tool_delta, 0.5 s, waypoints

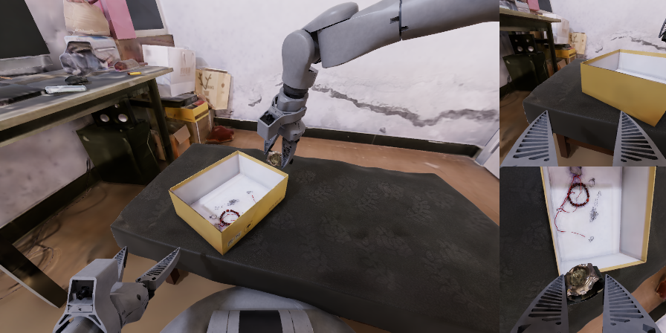R 86 360 555, -7 95 29, -67 -27 69, 67. L -241 464 281, -1 41 91, 100 2 0, 119. Base. Camera 538, 0 58 81, 100 0 0

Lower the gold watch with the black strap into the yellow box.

R547535523503498491495 L500500500500500500501 B500500500
